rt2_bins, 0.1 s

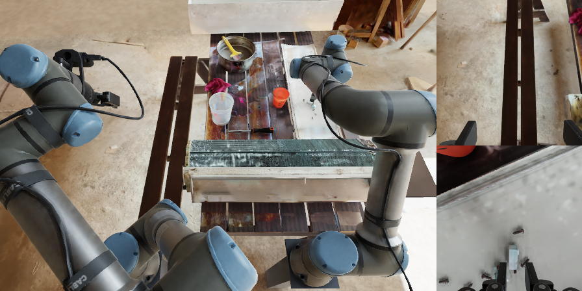R 728 -445 50, 0 0 -100, 91 -42 0, 22. L 378 364 416, 48 -1 -88, -1 -100 0, 87. Camera -122 24 997, 52 0 -85, -1 -100 0

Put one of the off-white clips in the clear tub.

0 129 130 126 128 128 128 194 128 128 128 128 128 128 0
